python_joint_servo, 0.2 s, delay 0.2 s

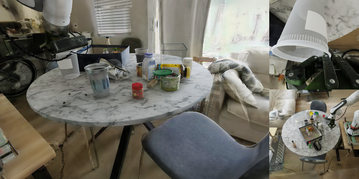R joints -1 -7 -12 -155 56 125 -147, 374 67 149, 6 70 -71, -100 2 -7, 6. Camera 95 -647 268, 70 56 -45, 61 -79 -5
arm.servo_j([-0.010, -0.123, -0.209, -2.711, 0.984, 2.175, -2.564])
arm.gripper.move(0.006)

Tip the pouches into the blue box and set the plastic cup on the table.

arm.servo_j([0.001, -0.084, -0.203, -2.729, 1.033, 2.220, -2.638])
arm.gripper.move(0.000)
